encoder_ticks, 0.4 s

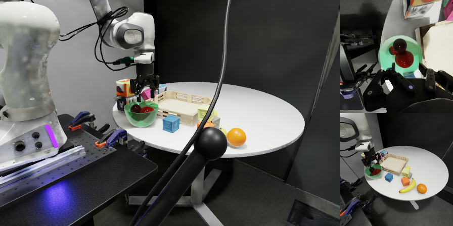R joints 24 12 -20 -148 14 158 85, 439 8 117, -1 1 -100, 100 -6 -1, 69. Camera -168 -680 437, 69 62 -39, 67 -74 0
2320,2179,1816,362,2212,3840,3013,69

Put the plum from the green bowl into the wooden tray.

2379,2157,1810,346,2186,3840,3130,69
